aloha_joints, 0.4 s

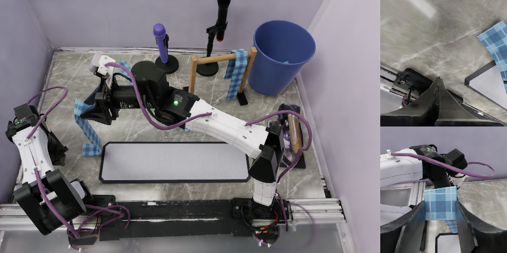R joints 66 106 107 -6 -26 4, 161 230 388, -2 100 -7, 100 1 -10, 44. L joints 34 61 44 -64 -2 -10, 125 389 92, 11 11 -99, 69 -72 0, 0. Camera -217 -6 980, 49 -4 -87, 1 -100 6
[0.585, 1.071, 0.775, -1.124, -0.036, -0.176, 0.00, 1.153, 1.850, 1.863, -0.103, -0.445, 0.077, 0.50]

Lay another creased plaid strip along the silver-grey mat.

[0.585, 1.071, 0.775, -1.124, -0.036, -0.176, 0.00, 1.077, 1.605, 1.560, -0.038, -0.543, -0.012, 0.32]
